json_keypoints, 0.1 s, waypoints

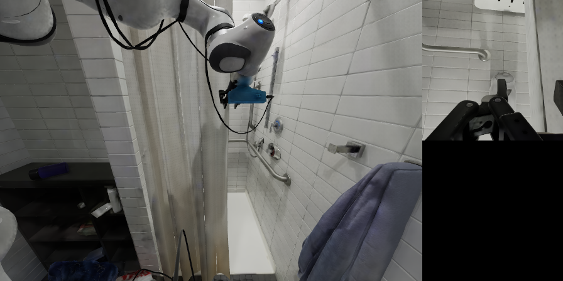R 642 -344 887, 71 23 -67, -31 95 0, 48. Camera -20 -362 945, 93 15 -34, 16 -99 0
{"arm": {"points": [556.9, -372.1, 966.7, 652.4, -376.6, 886.5, 631.2, -311.7, 886.7]}}

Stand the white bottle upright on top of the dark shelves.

{"arm": {"points": [559.4, -373.9, 967.7, 654.4, -377.9, 887.1, 633.0, -313.9, 887.0]}}
